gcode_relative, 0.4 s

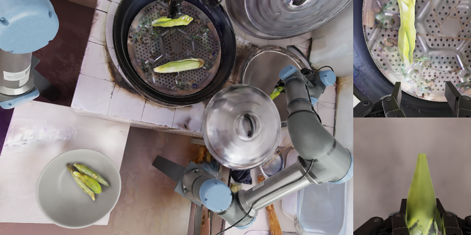R 723 -654 -18, 3 0 -100, -21 -98 0, 35. L 514 96 203, 0 0 -100, -69 -72 0, 58. Camera -23 27 1030, 22 -23 -95, 52 -79 31

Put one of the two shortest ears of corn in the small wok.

T1 G91 G1 X0.0 Y-0.1 Z-21.4 A0.0 B0.0 C0.0 S4.9
T2 G91 G1 X0.0 Y0.0 Z0.0 A0.0 B0.0 C0.0 S57.6
